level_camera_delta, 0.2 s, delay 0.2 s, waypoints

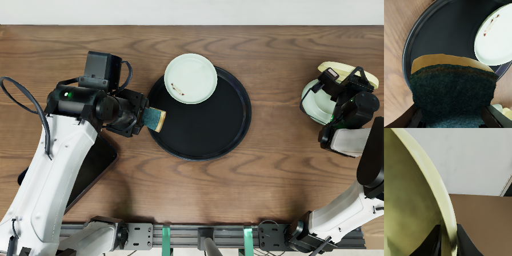R 486 630 393, 46 5 89, 0 -100 5, 13. L -129 580 237, 28 92 29, 29 -37 88, 40. Camera 787, 0 94 33, 100 0 0

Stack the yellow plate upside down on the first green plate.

R477534456488499507506 L500500500500500500489
